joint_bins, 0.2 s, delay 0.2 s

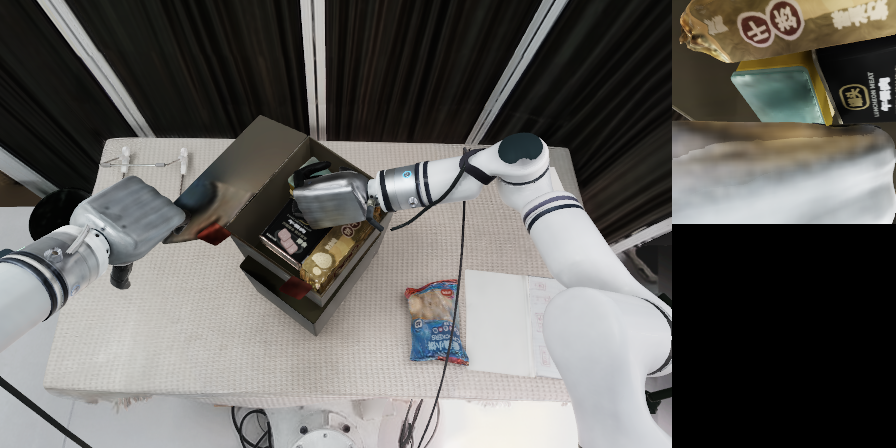R joints 89 -80 -6 -29 -139 75 10, 518 16 274, 61 8 -79, -45 86 -26, 73, tips -23 86 126, -33 145 138, -31 81 79, -47 80 71, -69 77 75. L joints -36 -42 -99 -118 -86 70 160, 365 236 354, -22 12 -97, 85 -46 -25, 85, tips 11 77 134, 24 149 145, 27 77 83, 41 81 70, 58 76 64. Camera 210 1 861, 37 -2 -93, 1 -100 2

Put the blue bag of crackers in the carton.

132 136 128 122 128 128 131 201 128 128 128 128 128 128 128 128 128 128 128 128 128 128 128 128 128 128 128 128 128 128 208 128 128 128 128 128 128 128 128 128 128 128 128 128 128 128
